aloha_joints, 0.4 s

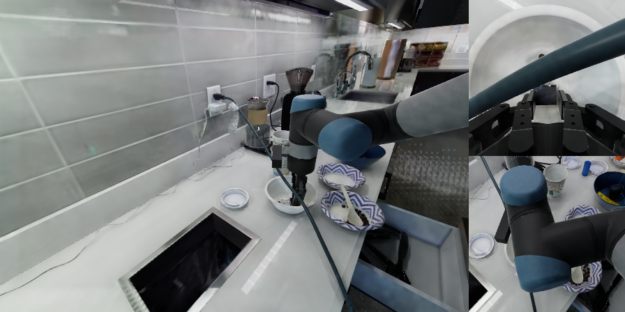R joints -166 -65 100 -125 -90 -65, 547 276 26, -1 0 -100, 98 -18 -1, 28. Camera 94 433 426, 88 5 -48, 2 -100 -6
[-2.896, -1.139, 1.750, -2.177, -1.568, -1.142, 0.33]

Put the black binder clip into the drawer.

[-2.972, -1.304, 1.694, -1.898, -1.589, -1.401, 0.00]
